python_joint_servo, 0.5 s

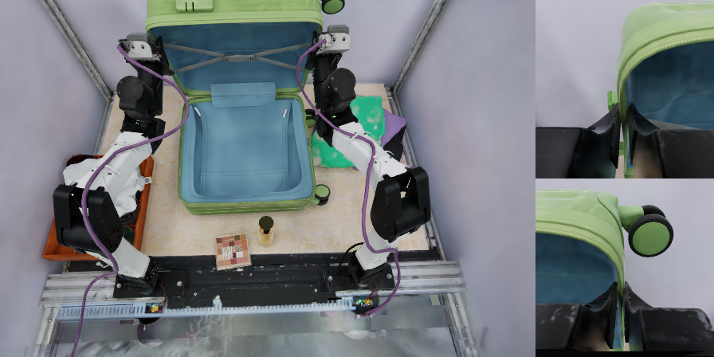R joints 20 96 80 42 15 -8, 523 -173 439, 92 5 40, 5 -100 1, 8. L joints -12 92 74 44 -9 4, 519 230 432, 91 -2 40, -3 -100 0, 7. Camera -150 -17 956, 46 -3 -89, -3 -100 1
right.servo_j([0.355, 1.682, 1.392, 0.740, 0.268, -0.147])
right.gripper.move(0.008)
left.servo_j([-0.210, 1.614, 1.291, 0.765, -0.165, 0.073])
left.gripper.move(0.007)

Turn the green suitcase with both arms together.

right.servo_j([0.473, 1.392, 0.884, 0.951, 0.403, -0.196])
right.gripper.move(0.000)
left.servo_j([-0.319, 1.286, 0.786, 0.919, -0.309, 0.136])
left.gripper.move(0.000)
